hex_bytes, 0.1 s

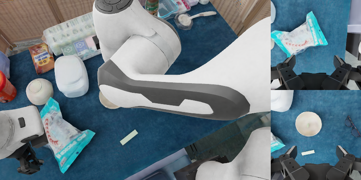R -38 602 281, 0 100 0, 90 0 43, 85. L -274 591 74, 0 100 0, 42 0 -91, 82. Camera 836, 0 92 38, 100 0 0

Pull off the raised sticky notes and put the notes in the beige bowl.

801801806800800800000800800800800800800084
